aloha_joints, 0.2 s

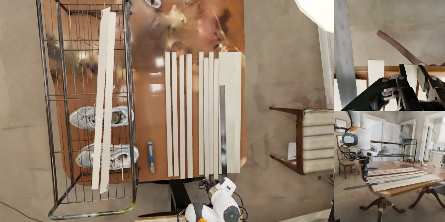R joints -4 14 -4 -165 21 180 -31, 323 -80 16, 1 -1 -100, -3 100 -1, 24. Camera 792 244 1122, -9 -9 -99, 0 -100 9
[-0.071, 0.251, -0.067, -2.873, 0.372, 3.136, -0.548, 0.27]

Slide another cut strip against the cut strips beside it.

[0.030, 0.189, -0.146, -2.881, 0.361, 3.083, -0.509, 0.00]
